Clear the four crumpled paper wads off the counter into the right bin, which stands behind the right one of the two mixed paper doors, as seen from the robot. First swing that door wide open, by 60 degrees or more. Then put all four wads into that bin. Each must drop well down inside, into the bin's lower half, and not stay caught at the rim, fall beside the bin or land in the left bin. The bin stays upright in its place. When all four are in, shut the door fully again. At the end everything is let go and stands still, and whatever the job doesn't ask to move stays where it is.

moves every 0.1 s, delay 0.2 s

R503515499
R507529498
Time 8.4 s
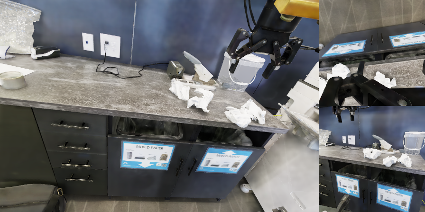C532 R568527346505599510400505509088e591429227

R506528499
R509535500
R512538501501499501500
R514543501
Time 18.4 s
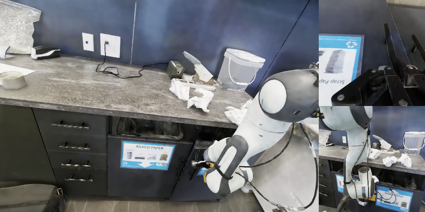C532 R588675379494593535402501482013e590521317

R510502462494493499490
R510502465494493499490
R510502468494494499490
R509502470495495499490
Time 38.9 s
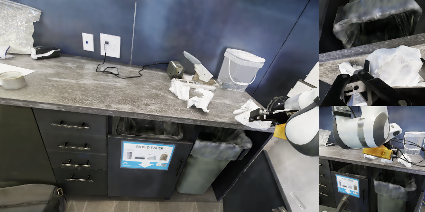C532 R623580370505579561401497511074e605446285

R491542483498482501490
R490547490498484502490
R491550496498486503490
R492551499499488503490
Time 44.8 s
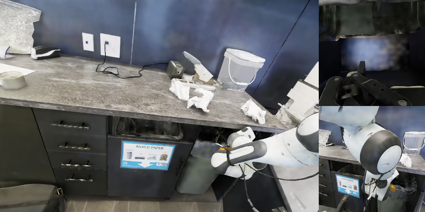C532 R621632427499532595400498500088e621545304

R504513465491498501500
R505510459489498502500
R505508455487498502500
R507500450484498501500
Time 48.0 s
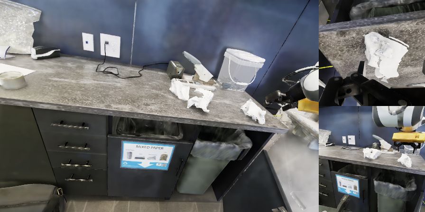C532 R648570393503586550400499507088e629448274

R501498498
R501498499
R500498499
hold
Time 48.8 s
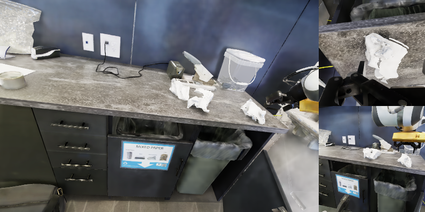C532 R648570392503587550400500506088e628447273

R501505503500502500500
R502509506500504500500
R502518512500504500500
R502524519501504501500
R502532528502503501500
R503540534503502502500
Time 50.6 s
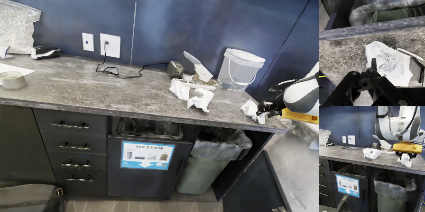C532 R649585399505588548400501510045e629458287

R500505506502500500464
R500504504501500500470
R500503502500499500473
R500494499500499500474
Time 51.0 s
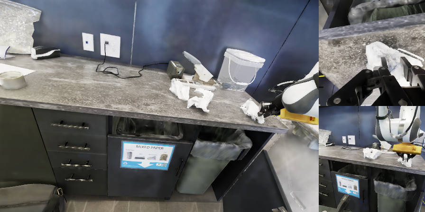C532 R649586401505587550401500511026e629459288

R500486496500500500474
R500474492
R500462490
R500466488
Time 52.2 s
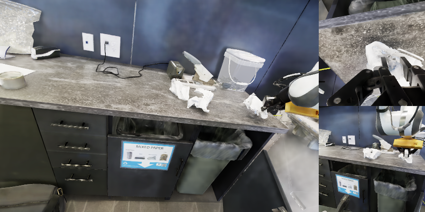C532 R650577400505586550401499511026e629454283

R499499498
hold
R501502502
R501502503
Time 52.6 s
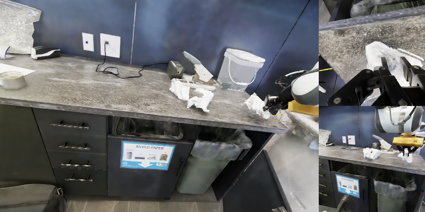C532 R649576398505587549401500511026e628452281

R501502503
R501502503
R501502503
R501502503
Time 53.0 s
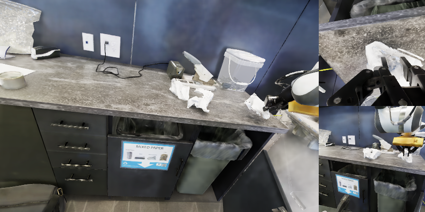C532 R649576398505587549401500510026e628452281

R501502503
R501502503
R503502488500505502490
R505501473501510502490
R505500472501511502490
R504497462501514503490
R502493456502516503490
R502491450502518503490
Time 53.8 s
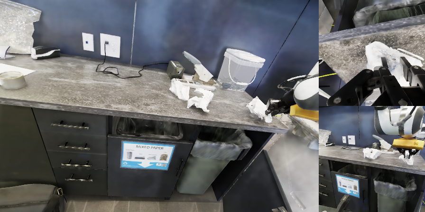C532 R652579392507587548401499517026e627451280

R500489458502515502490
R499489457502515502490
R499489454502517503490
R501490449502519503490
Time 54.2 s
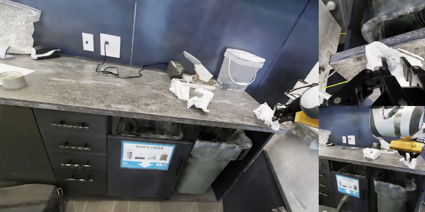C532 R653580381511587548404496529026e623447278

R499490459502515503490
R497494459502515503490
R497499457502517503490
R497505452502519503490
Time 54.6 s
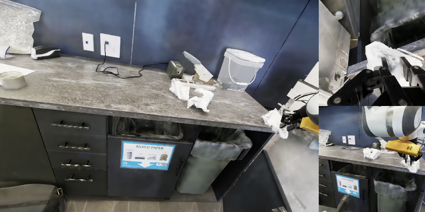C532 R655580370515588546409494542026e618444276

R495502463502515502490
R491510471501513502490
R489518476501512503490
R488527477500513503490
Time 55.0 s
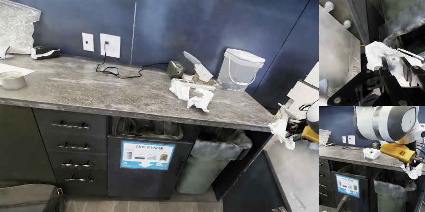C532 R654584358520588543416493554025e615443277

R491523483501510502490
R491528491500508501490
R490533498499507501490
R488539502499506501490
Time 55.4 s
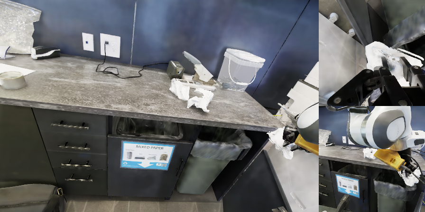C532 R651591353520590540420492559025e613445280

R492531505500505501490
R493533511501504499490
R494534516501504497490
R492538520502504496490
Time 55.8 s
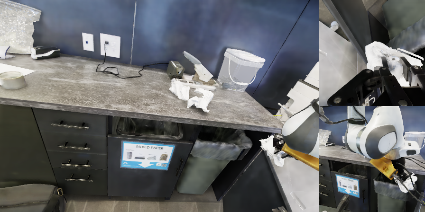C532 R646602352520591536422493562025e613452289

R493530518502503497490
R494530523504501495490
R496529528505501493490
R496531533507500491490
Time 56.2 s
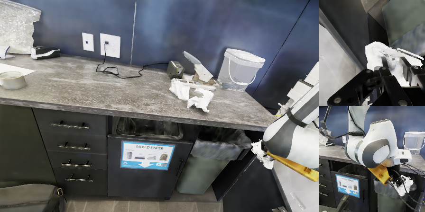C532 R641612356521591536421495561025e610461299

R497525528506500492490
R496523532507499490490
R498521536509499489490
R498520543511497487490
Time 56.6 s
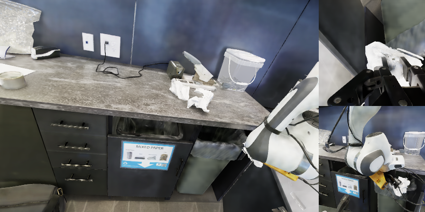C532 R639620363526588539420497560025e605471306

R499516535509498489490
R500516537510497489490e468547519
R500515540511496488490
R499515546513496487490
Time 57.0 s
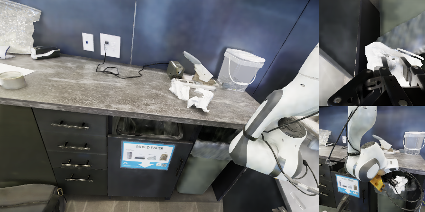C532 R636626373532582547418500557025e597484313

R496515550515496488490
R494515553516495488490
R495514551516495489490
R496512552517494490490
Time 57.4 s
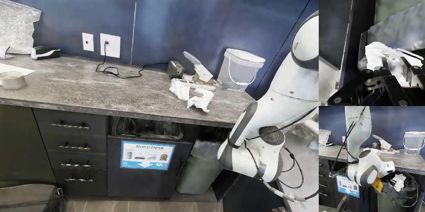C532 R633631386538573557415504552025e589498317

R496509554517493490490e477566498
R497507551516493491490e479562495
R494504552517493492490
R491502551517492494490
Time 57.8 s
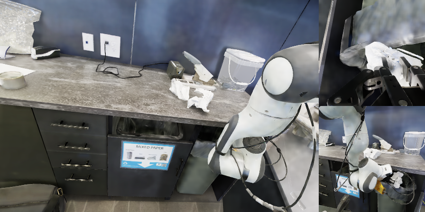C532 R632635399539563567412505546025e584513317

R490501547517493495490
R494499536514495497490
R495498531512495498490
R495496527511496498490
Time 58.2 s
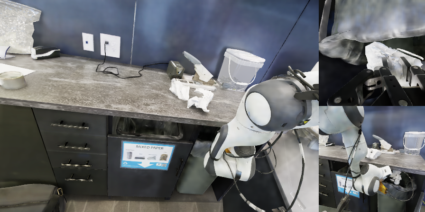C532 R630637409537554575409506541025e582525316

R496494526511496499490e500532491
R496494523510496499490
R496494520509497499490
R495496517508497500490
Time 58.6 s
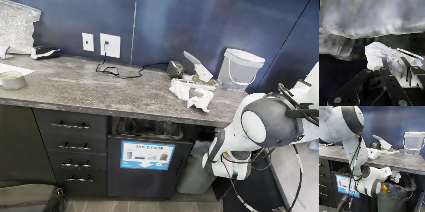C532 R629638417535548581407505537024e583533314

R494496516508498500490
R494495515508498500490
R495495515507498500490
R496495512506498501490
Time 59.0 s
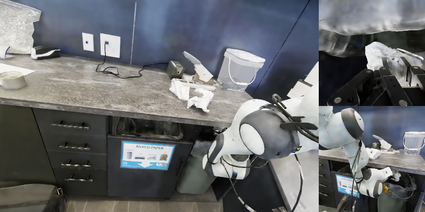C532 R628638420533544583406505535024e584538312

R497495509505499501490
R499495507504500501540
R500495505504500501540
R501495504504500501540
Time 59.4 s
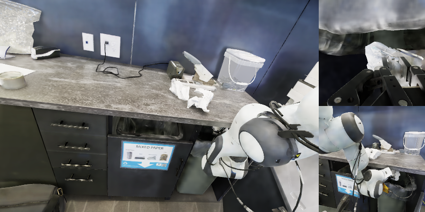C532 R627638422532542585406504533025e584541311

R501495504503500501540
R501495503503501501540
R500496502502501501536
R499497501502500501526
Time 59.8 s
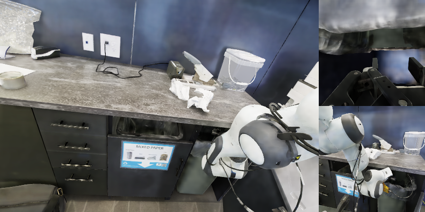C532 R627637423532541585406503533061e584542311

R499498500501500500517
R499499499501500500508
hold
hold
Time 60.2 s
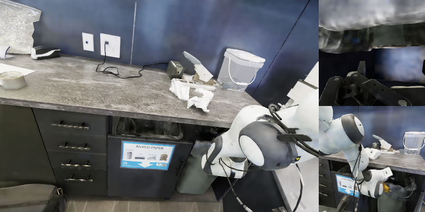C532 R627637423532540586406502534088e584543311

hold
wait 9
R498505485495500501500
R496509471490500502500
R496508471490500502500
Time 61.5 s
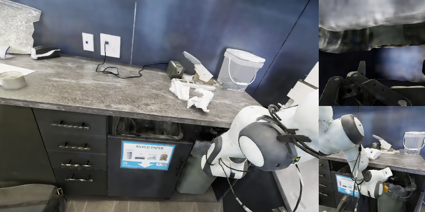C532 R627637423532540586406502534088e584542311

R491505463487500504500
R487502457485500505500
R484501452483500506500
R480494448481498507500
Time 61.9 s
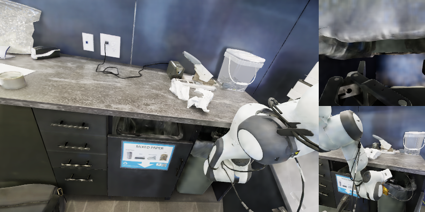C532 R627640416532546583406504534088e582538312

R476488446480497508500
R475483445480496509500
R469470442479494510500
R464460439478492511500e508395500
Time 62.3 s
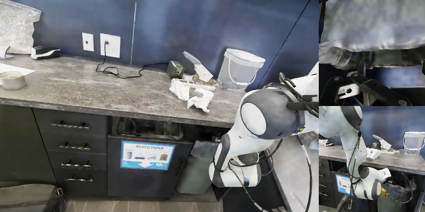C532 R624640405528558576405505531088e580524315

R460449440478491511500e514386493
R468458452482494509500
R467454454482493509500
R462450457483490510500
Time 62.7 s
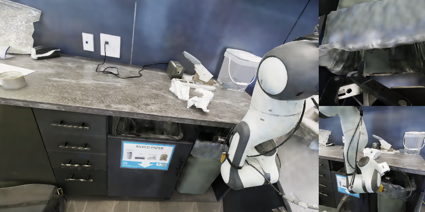C532 R616629392517572568402502522088e582501316

R458443458483488510500
R456434466487487510500
R455428474490486510500
R453427484494485509500
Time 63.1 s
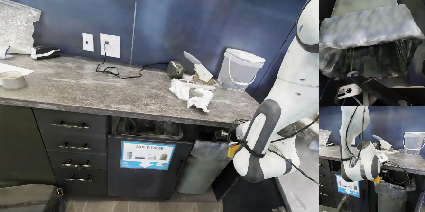C532 R607616385505580560401497512088e587479311

R454428491497485508500
R455431497500485507500
R454435501502484506500
R452439503504483505500
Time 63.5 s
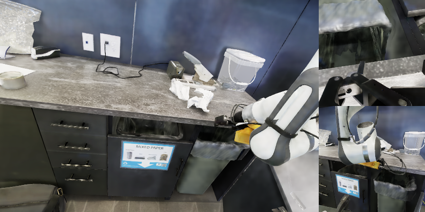C532 R596598386491580559401489500088e593462302

R451443506505482505500
R465460502503487503500
R481477499500492500500
R492490496499495499500
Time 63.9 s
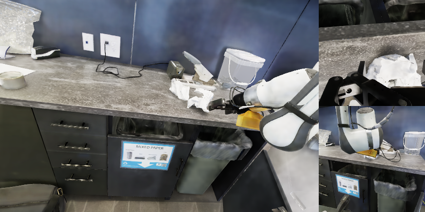C532 R580579390474574562403482481088e599453295

R494496494498497498500
R495497495498497499500
R495497495498497499500e506494492
R497496496498498499500
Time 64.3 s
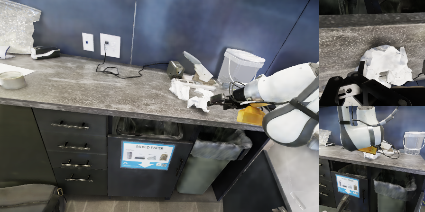C532 R579578390473573562404482479088e600452293

R500495497
R501496498
R499498498
R499500498
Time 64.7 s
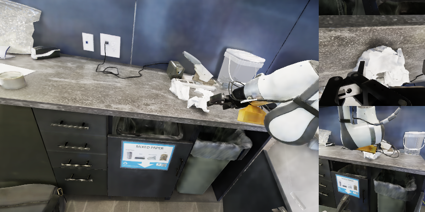C532 R579577389472574561404483478088e601451292

R499502497
R499502497
R500501498
hold
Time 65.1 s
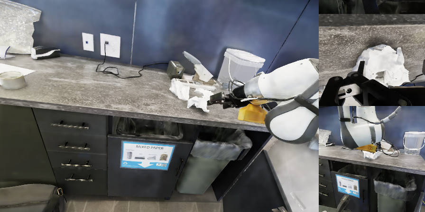C532 R578576389472575560404483478088e601451291

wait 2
R497511510
R495521521500498500500
R495523523
R492532531
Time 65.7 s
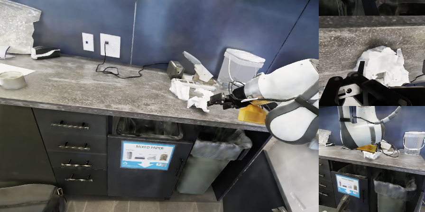C532 R578577389472575560404483478088e602451292

R489537534
R491532529
R491529527
R491526525
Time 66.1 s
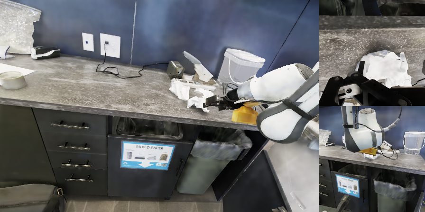C532 R577583394472576559404482477088e602456297

R493520521
R494515517
R496511513502500499460
R498508510502500499460
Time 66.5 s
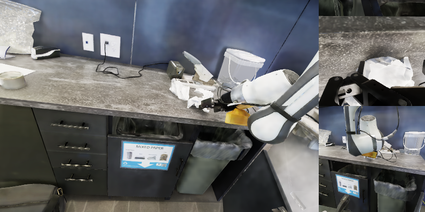C532 R575589398471575559405482476088e602462301

R498507509501500499460
R499507508501499499460
R500507507501499499460
R500506505501499499460
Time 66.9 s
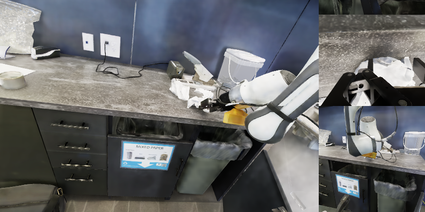C532 R574589400471575559405482477055e601463302

R500504503501500499460
R499502501501500500462
R500502499500500500465
R501502498500500500466
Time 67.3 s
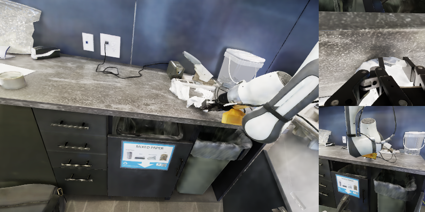C532 R574590401472575560404483476034e601464303

R501493496500500500466
R501485495
R501473492
R501461490
R501463488
R502471486
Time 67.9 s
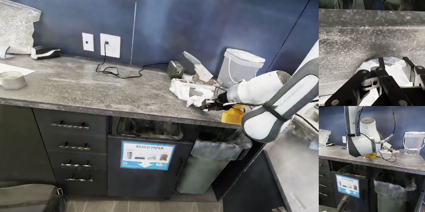C532 R574588402472574561404484475034e601463302

R502482486
R501488486497501501490
R500491487497500501490
R501491490
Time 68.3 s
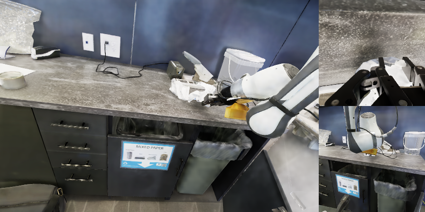C532 R574583402471574561405484475034e601460300

R502492494
R501495497
R499498499
hold
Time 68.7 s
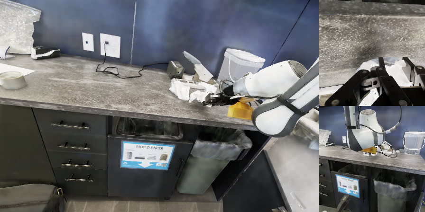C532 R575581399471575560405483475033e603457297

R499502502
R500502502
R500502502
R500501503
